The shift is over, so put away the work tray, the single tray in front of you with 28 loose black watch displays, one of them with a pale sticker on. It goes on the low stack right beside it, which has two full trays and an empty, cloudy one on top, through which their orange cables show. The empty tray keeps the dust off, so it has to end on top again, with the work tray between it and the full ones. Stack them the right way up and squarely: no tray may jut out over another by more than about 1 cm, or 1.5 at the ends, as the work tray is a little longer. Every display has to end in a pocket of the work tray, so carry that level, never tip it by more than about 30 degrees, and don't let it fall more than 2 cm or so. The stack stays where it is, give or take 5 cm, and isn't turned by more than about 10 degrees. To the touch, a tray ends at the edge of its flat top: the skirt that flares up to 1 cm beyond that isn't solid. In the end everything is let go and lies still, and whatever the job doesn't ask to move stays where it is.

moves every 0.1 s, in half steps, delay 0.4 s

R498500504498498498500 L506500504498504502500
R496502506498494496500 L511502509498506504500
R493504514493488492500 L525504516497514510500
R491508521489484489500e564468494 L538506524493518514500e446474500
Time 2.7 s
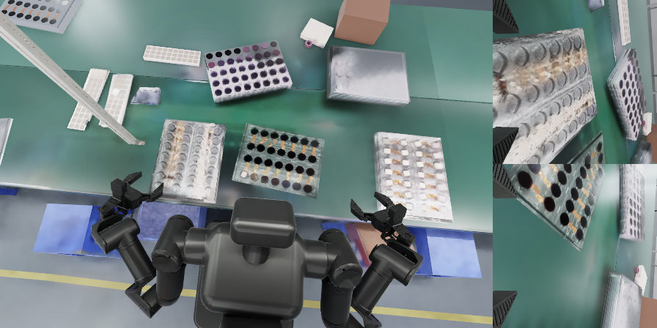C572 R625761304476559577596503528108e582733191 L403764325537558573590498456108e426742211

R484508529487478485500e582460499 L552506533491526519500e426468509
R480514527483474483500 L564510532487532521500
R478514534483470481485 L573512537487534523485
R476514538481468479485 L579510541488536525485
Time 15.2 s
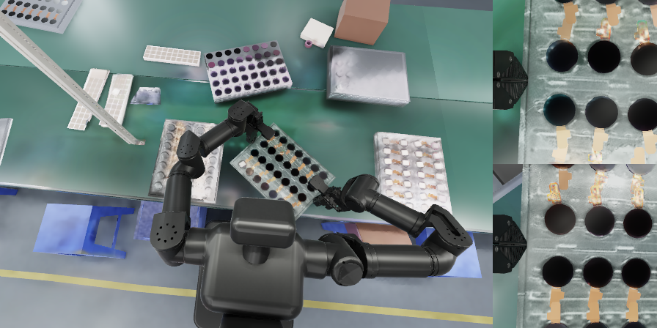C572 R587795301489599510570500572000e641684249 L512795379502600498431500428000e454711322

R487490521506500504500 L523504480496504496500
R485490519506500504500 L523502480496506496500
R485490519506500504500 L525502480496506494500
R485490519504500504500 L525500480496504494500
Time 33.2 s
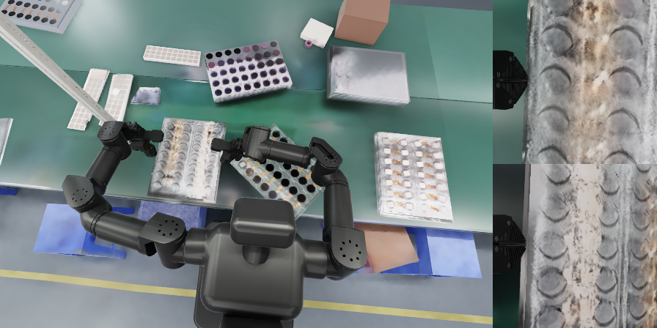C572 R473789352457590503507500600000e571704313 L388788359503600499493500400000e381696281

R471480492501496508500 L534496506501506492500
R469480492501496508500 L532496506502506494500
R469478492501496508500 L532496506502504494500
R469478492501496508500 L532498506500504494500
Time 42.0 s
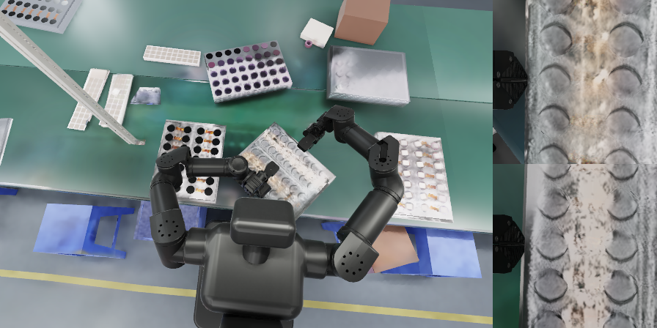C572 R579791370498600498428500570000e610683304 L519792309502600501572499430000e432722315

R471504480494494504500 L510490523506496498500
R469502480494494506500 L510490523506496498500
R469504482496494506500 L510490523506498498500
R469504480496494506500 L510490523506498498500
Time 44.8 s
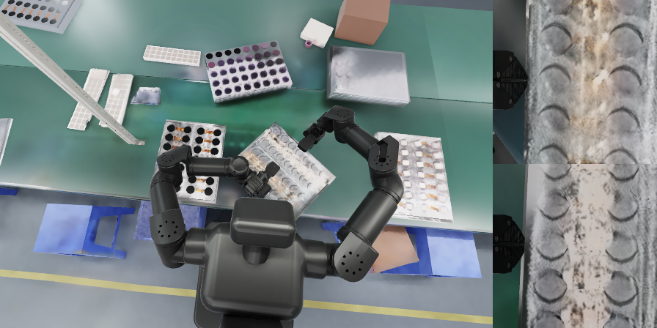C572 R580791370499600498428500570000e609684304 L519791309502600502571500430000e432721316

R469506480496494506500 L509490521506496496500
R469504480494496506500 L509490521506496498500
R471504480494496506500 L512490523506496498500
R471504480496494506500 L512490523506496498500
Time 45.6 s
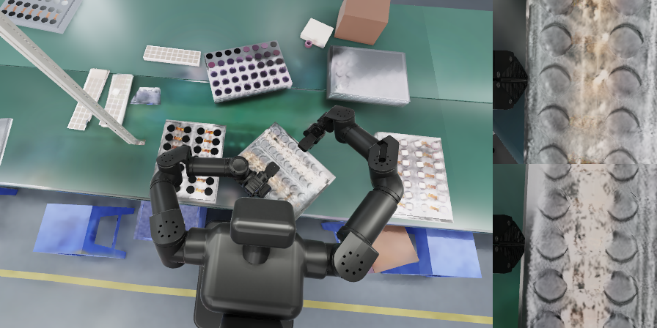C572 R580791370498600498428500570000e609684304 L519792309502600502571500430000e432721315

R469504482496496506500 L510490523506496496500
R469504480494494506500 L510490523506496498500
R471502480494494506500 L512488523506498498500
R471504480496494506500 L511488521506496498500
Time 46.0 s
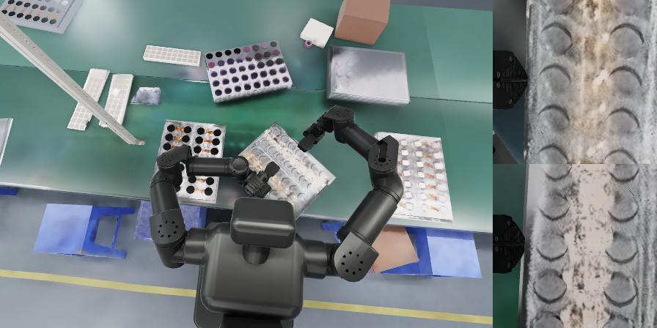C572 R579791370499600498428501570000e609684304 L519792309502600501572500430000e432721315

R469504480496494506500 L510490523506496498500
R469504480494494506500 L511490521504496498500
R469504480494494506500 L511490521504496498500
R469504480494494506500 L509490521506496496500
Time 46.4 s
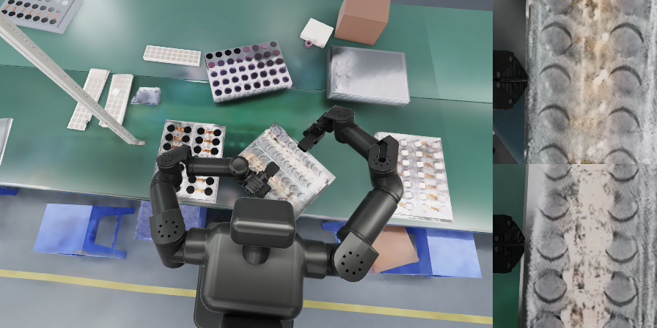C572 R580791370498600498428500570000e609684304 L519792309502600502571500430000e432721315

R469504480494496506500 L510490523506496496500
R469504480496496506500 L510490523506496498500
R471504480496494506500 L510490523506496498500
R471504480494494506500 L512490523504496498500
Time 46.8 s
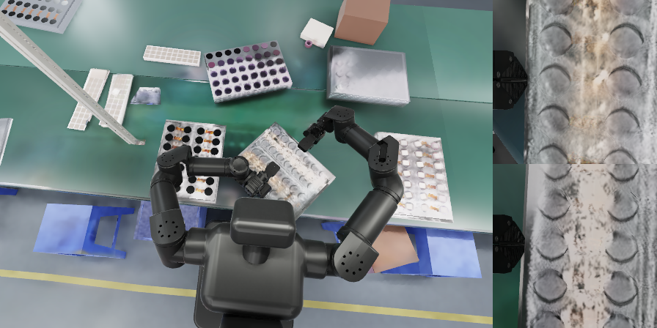C572 R580791370498600498428500570000e610684304 L519792309502600502572500430000e432721315

R469504480494494506500 L510490523504496498500
R469504482496494506500 L509490521506496498500
R469504480496494506500 L509488521506496498500
R471504480494494504500 L510490523506496496500
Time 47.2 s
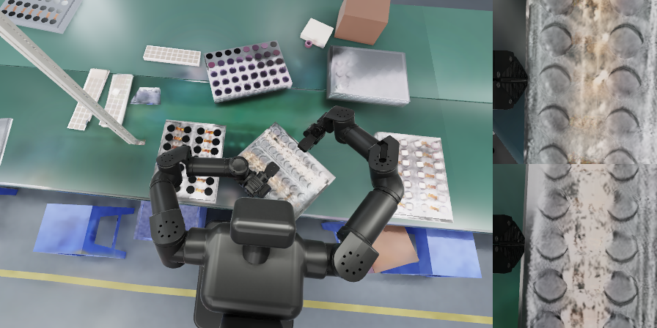C572 R580791370498600498429500570000e610684304 L519792309502600502572500430000e432721315

R469504480494494504500 L510490523504496496500
R469504482496494506500 L510490523506496498500
R471504482496496506500 L510490523506496498500
R471504480494494506500 L511490521504496498500
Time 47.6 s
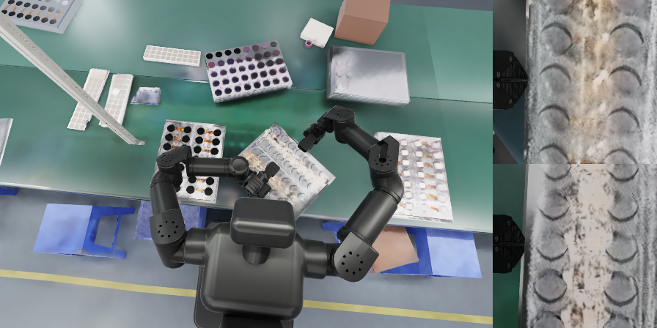C572 R580791370499600498428500570000e610684304 L519792309502600502572500430000e432721315

R471504480494494506500 L511490521504496498500
R471504480496494506500 L511490521506496498500
R469504480496496506500 L510488523506498498500
R469504480494496506500 L509490521506498496500
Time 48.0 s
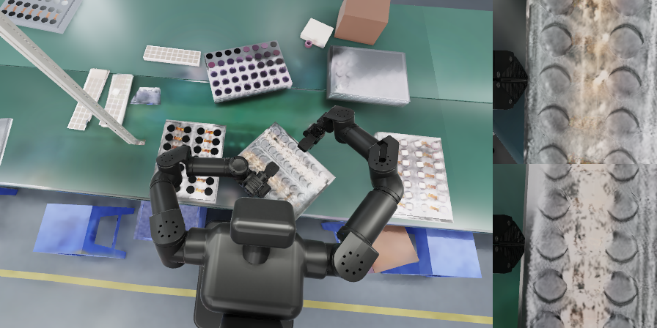C572 R579791370498600498428500570000e610684304 L519792309502600502572500430000e432721315

R469502482494494506500 L510490523506496496500
R469504482496494506500 L510490523506496498500
R471504480496494504500 L511490521504496498500
R471504480494494504500 L511490521504496498500
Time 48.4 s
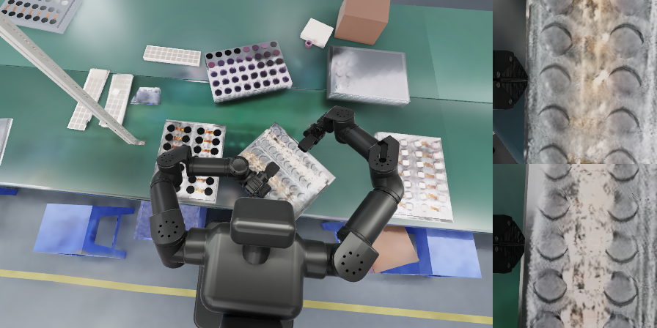C572 R580791370498600498429500570000e610684304 L519792309502600502571500430000e432721315

R469502480494494506500 L510490523506496498500
R469504482496494506500 L510490523506496498500
R469504480496494506500 L510490523506496498500
R471504480494494506500 L510490523506496498500
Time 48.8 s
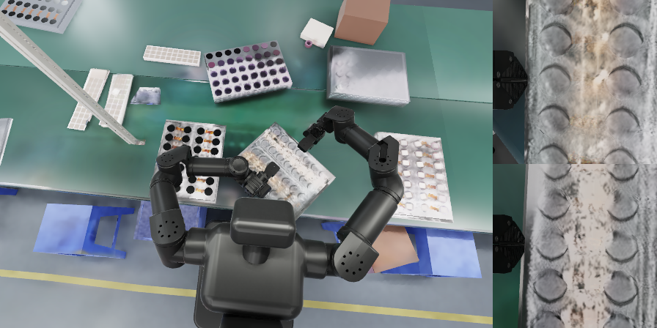C572 R580791370499600498428501570000e610684304 L519792309502600501571500430000e432721315

R471504480494494506500 L510490523506496498500
R471504480494496506500 L510490523506496498500
R471506480496496506500 L510490523506496498500
R469506480496496506500 L510490523506496498500
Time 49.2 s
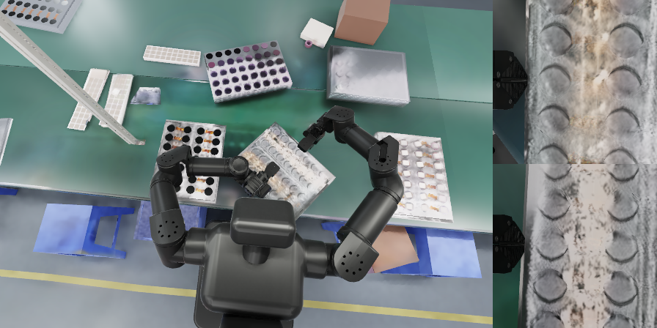C572 R579791370499600498428500570000e610683304 L519792309502600502571500430000e432721315

R469504480494494506500 L511490521504496496500
R469504480494494506500 L511490521504496496500
R469504480494494506500 L510490523506496498500
R469504480496494506500 L510490523506496498500
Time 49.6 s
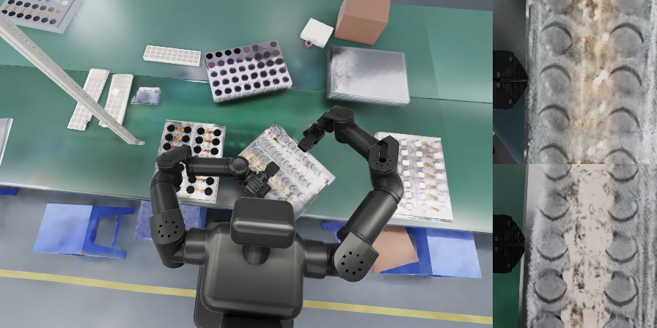C572 R579791370498600498429500570000e610683304 L519792309502600502571500430000e432721315

R469504482496494506500 L510490523506496498500
R469504480494494506500 L510490523506496498500
R469504482494494506500 L510490523506496498500
R469504482496494504500 L510490523506496498500
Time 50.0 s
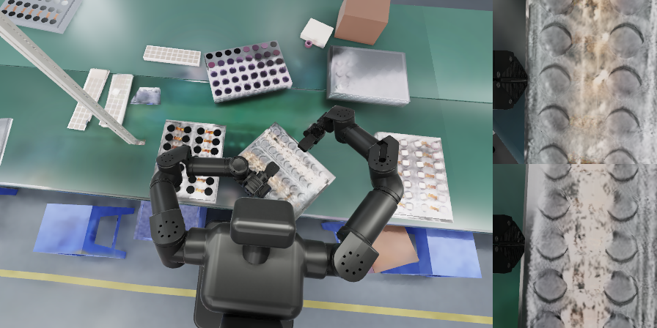C572 R580791370498600498428500570000e609684304 L519792309502600501571500430000e432721315

R471504480496496504500 L512490523506496498500
R471504480496494506500 L512490523506496498500
R471504480494494506500 L510490523506496498500
R469504480494494506500 L510490523506496498500
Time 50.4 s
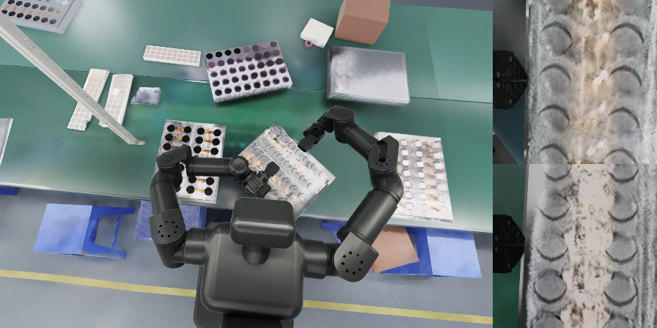C572 R579791370499600498428500570000e609684304 L519792309502600502572500430000e432721315

R469504480494494506500 L510490523506496498500
R469504480494494506500 L510490523504496498500
R469512480494494506500 L510496523506496496500
R469518480496496506500 L512502525506496496500
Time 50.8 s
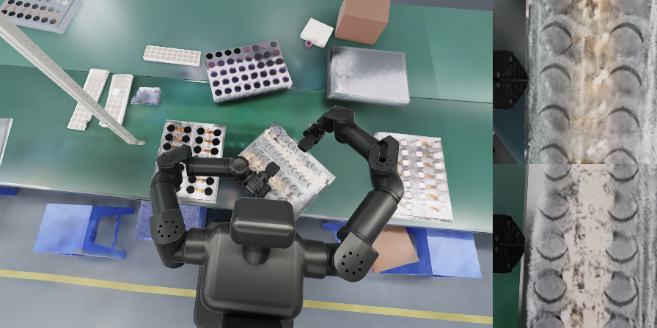C572 R579791370499600498428500570000e609684304 L519792309502600502571500430000e432721315

R466520478496494506500 L510504523506496498500e503472516
R468520476494494506500 L510504523506496498500e505462522
R477514483494496504500 L503498522506498500500
R485510489496496504500 L503498516
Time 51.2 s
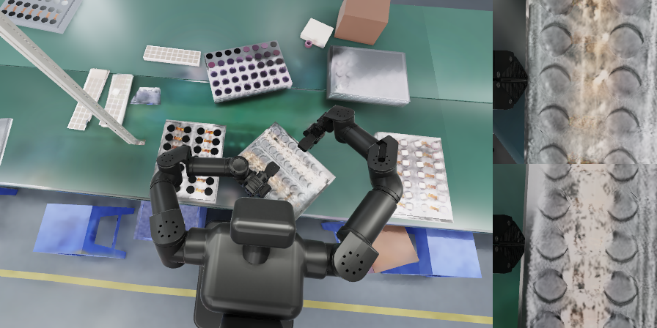C572 R580792371498600498429500570000e609684304 L519792310502600502572499430000e432720316

R494506494498498502500 L501498508502498500500
R502504500 L496500500e499468516
R504502506 L494500496e497462518
R509502509 L488498497
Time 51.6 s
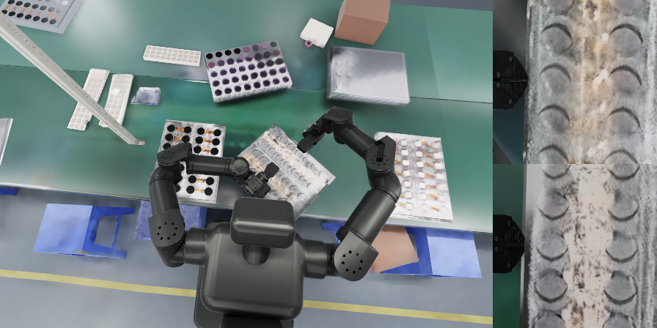C572 R579794371498600498428500570000e608685304 L519794309502600502572500430000e432716318

R506504506 L492506495
R504506502 L498512496
R500510500 L502514498e507484508
R500512502 L502514500e509480511
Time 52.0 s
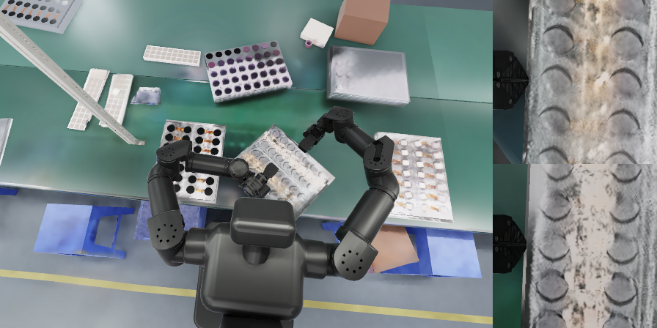C572 R581795371498600497428500569000e607686305 L518795309502600502572500431000e432713320

R498508500 L498508504
R498506500 L496508502
R500506498 L496508502
R500506496 L496508502
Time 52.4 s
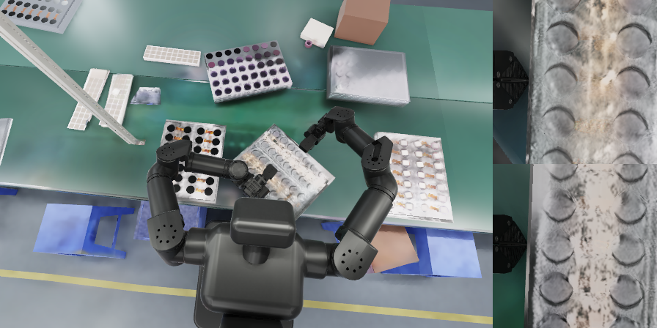C572 R581796371497600497428500569000e607687305 L518796308503600502572499431000e432711320

R500506496 L496508502
R500506496 L496508502
R500506496 L496508502
R500506496 L496508502
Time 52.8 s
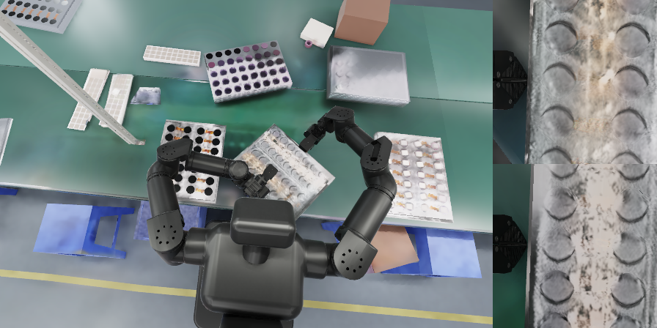C572 R581796372497600497428500569000e606688305 L518796308503600502572499431000e432710321

R498502494 L496502506
R495498492 L499496508
R495498492 L499498508
R500498496 L498498506
Le502490504
Le502490504
hold
L504498500
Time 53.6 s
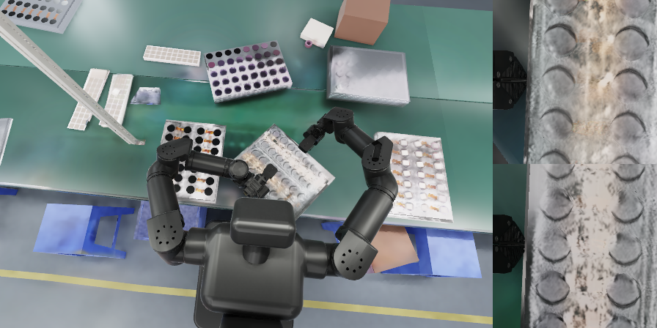C572 R580796371497600497428500569000e607687305 L517796309502600502572500431000e432710321

hold
hold
hold
hold
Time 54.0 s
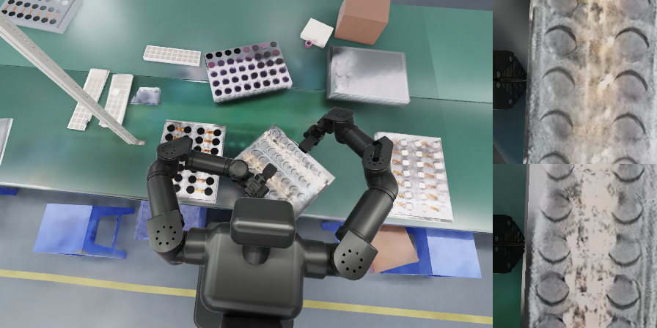C572 R581796370497600497428500569000e607687305 L517796309502600502572500431000e433709321

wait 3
R498500498502500498500 L502500502
R494500496 L504500504
R485502491500498502500 L507498510
R483502489498498504500 L509496513502500498500
R477502485 L511494517504500498500
R471502482496496504500 L514490523506498496500e507480508
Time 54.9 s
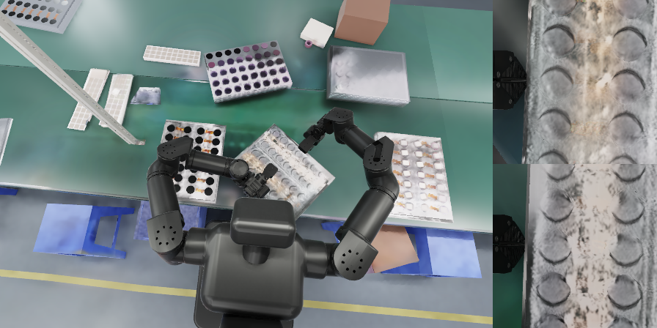C572 R580796370498600497428500569000e608687305 L518796309502600502572500431000e433708321

R471494482496494504500 L514484523506498496500e505474510
R471488484496494506500 L510476523506496498500
R471482484496496506500 L512470523506496498500
R471478484496496506500 L512466523506498498500
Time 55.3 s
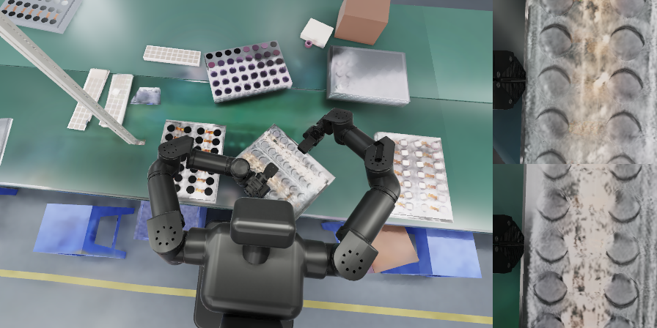C572 R580796370498600498429500570000e609686304 L519796310503600502572499430000e434707322

R471480488496496504500 L514468523508498495500
R471486488496494504500 L514474523508498495500
R469494486498494506500 L512482523506496496500e502478506
R469498486498494506500 L512486523506496496500e502480506
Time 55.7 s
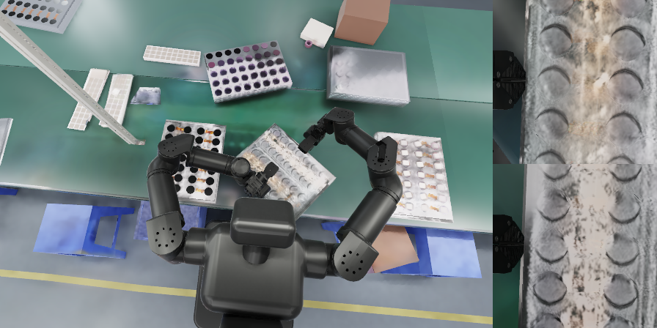C572 R580793369498600497428500570000e610684304 L518793310502600501572500431000e434704323

R471502486496496506500 L510490523506498498500
R469502486496496506500 L512490523506498498500
R469502486496494504500 L512492523506496498500
R469504484496494504500 L509492521506496498500
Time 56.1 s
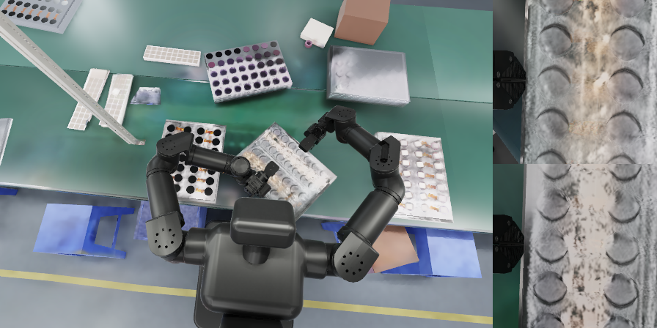C572 R580791370498600498428500570000e610683303 L518791310502600502572500431000e434702324

R471504484496494504500 L510492523506496496500
R471504484496496506500 L512492523506496496500
R471504484496494506500 L511492521506498496500
R471504484496494506500 L511490521506498498500
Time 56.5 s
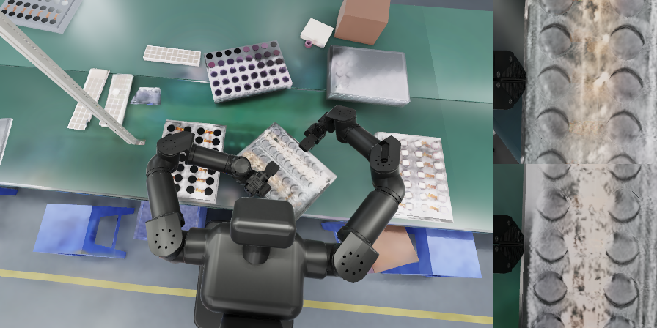C572 R580790370498600498428500570000e610683303 L518791310502600502572500430000e434701324

R471504484496496504500 L511490521506498498500
R471504484496496504500 L511492521506496498500
R471504484496494506500 L510492523506496496500
R471502484496494506500 L512492523506496496500
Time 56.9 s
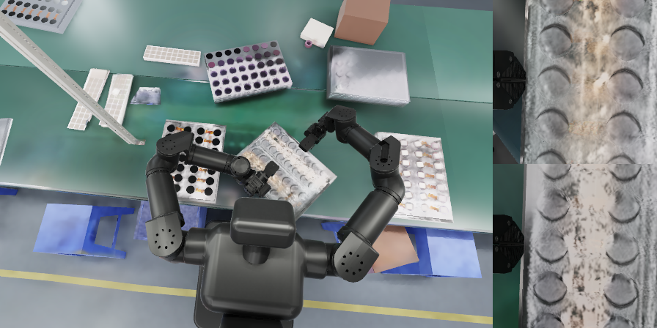C572 R580790370498600498428500570000e610683303 L518791310502600502572500430000e434701324

R471504484496496506500 L512492523506498498500
R471504484496496504500 L511492521506498498500
R471504484496496504500 L510492523506496498500
R469504484496494506500 L510492523506496496500
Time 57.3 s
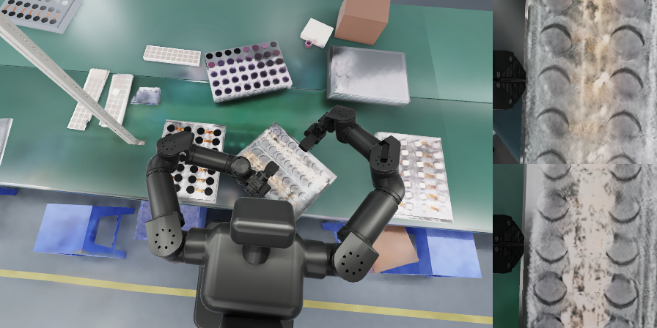C572 R580790370498600498428500570000e610683303 L518791310502600502572500431000e434701324

R469502484496494506500 L509492521506496496500
R469504484496494506500 L511490521506496498500
R471504484496494504500 L511492521506498498500
R471504484496496504500 L511492521506498496500
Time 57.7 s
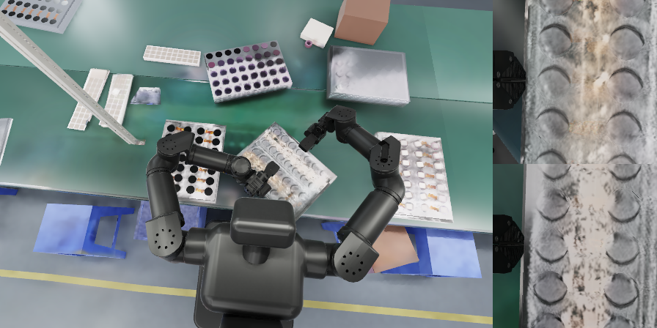C572 R580790370498600498428500570000e610683303 L518791310502600502572500430000e435701324

R471504486496496504500 L512492523506496496500
R469502484496494506500 L510492523506496498500
R465496484496496506500 L504484524506498498500
R461490483496498506500 L496478526506500496500
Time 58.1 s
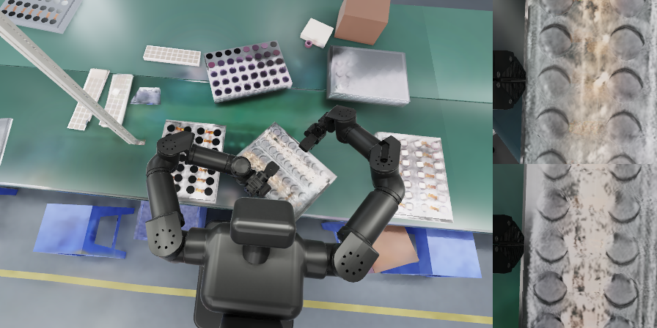C572 R580790370498600498428500570000e610683303 L519791310502600502572500430000e434701324

R447484481498502506500 L476474534508504495500
R437482482498504504500 L460472539510506493500
R420482479496506504500 L441476544511510491500
R410484478496508506500 L427478549513512489500
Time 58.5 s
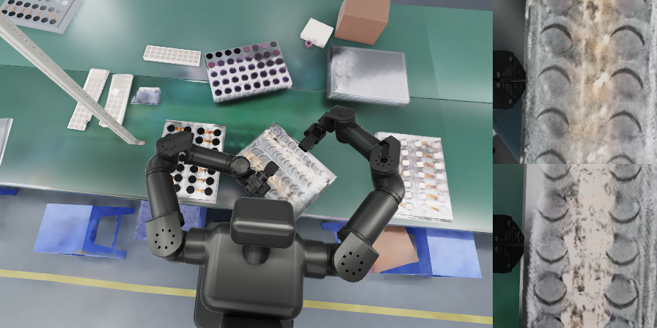C572 R579790369498600497429501571000e610682303 L517790310502600502571500430000e431700323

R402490474496508506500 L419484549517514485500
R402496472496508506500 L417488550519514481500
R402498472496508506500 L423488543517512481500
R406496474498508506500 L431486545517512483500
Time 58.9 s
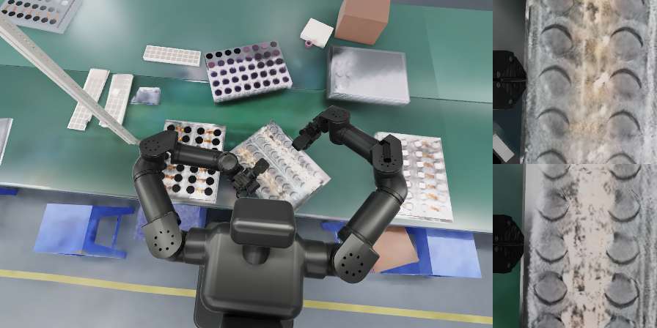C572 R571787369498600498436500577000e610680303 L503787315507600505565499424000e417696318

R412496474498506504500 L439486540515512483500
R414496474496504504500 L444486538513510485500e432498418
R414496476496504506500 L448486537511510487500e447498423
R416498473496506506500 L450486533509512487500
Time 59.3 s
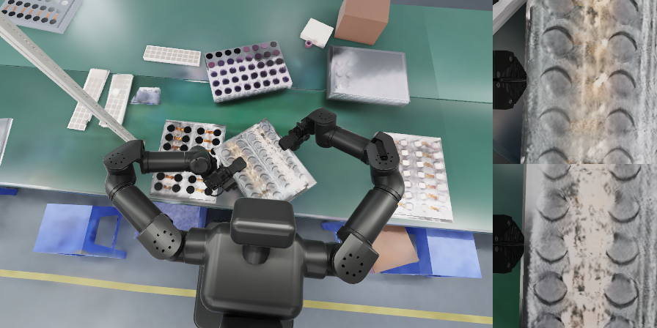C572 R558786367497600498445500584000e607679306 L485787321519597512556500417000e397694304

R414498472496506506500 L448486533507512489500
R412496472498506506500 L448488531506512494500
R410496472498506504500 L446488534504514498500
R408496470496506504500 L442488536502516500500
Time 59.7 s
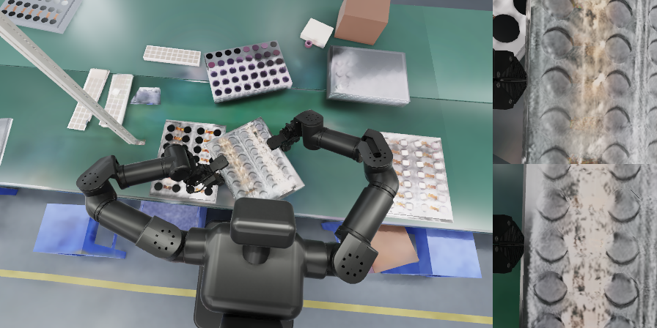C572 R547786365497600498453500588000e602679309 L471787326528595515548500412000e385692289

R400496471497508508500 L435488540500516504500
R396496471497510512500 L433488541499518508500
R390496469495510518500 L427488543497520514500
R386494469493512520500 L423490543495520518500
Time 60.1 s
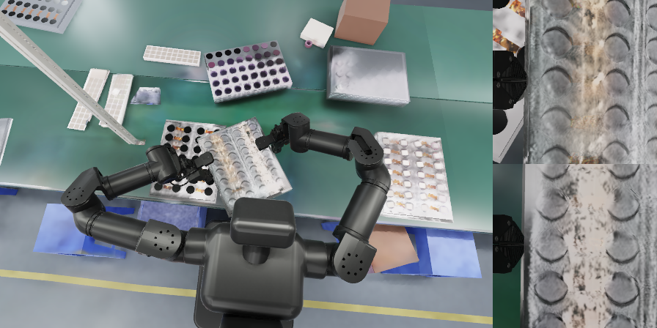C572 R536786363497600498461500592000e595680312 L456787331528595512538500408000e379690279

R382492470492514525500 L423492545495522520500
R378492470492514529500 L421494545497522518500
R376492470494514532500 L421494545499524512500e500510500
R372490468494514534500 L421494545499524508500e500510496
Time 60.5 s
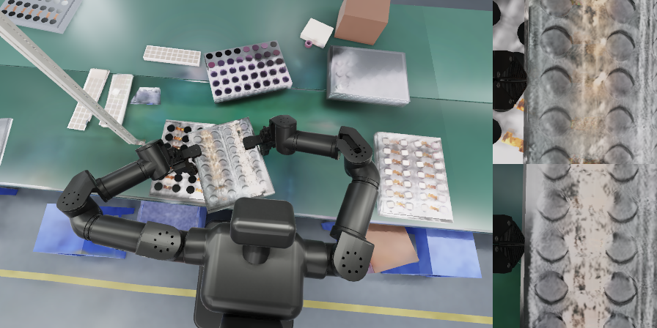C572 R520786360489599497473500596000e588684314 L437787338517598504527499404000e379690277

R372488466494514532500 L423498541500522502500
R372486466496514530500 L425500543500522498500
R374486466498512526500 L431502541500520496500
R382488470499510520500 L441504540502518496500
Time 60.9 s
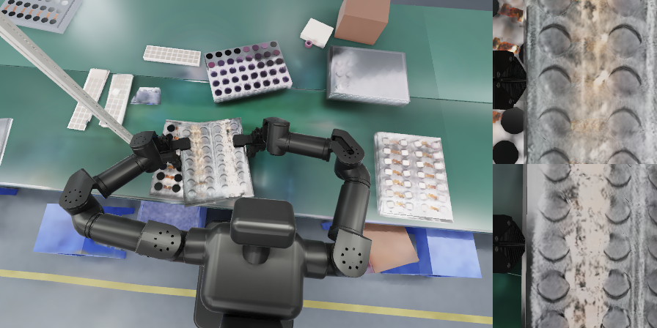C572 R501787357471596497487499599000e584692314 L416786347504600500512500401000e379690279

R396488473499508516500 L458506533500516496500
R408486474499506514500 L470506526500514496500
R429486481501504510500 L489506519500512494500
R441484482501500510500 L501508512500508496500
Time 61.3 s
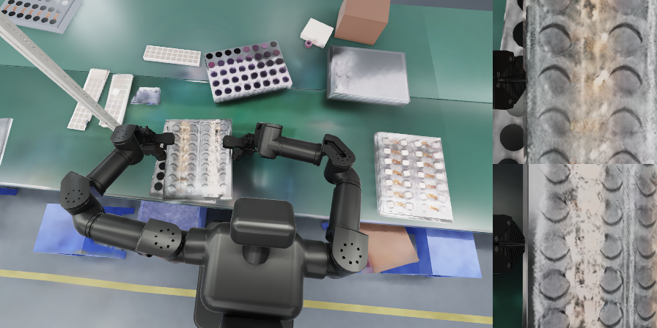C572 R483788354459591501501499600000e578700313 L398787356504600500499500400000e380691280

R457482487501498508500 L516504505500506496500
R465480490501496508500 L524502502500506494500
R467478492501496508500 L526500502500506494500
R468478494501496508500 L526500502500504496500
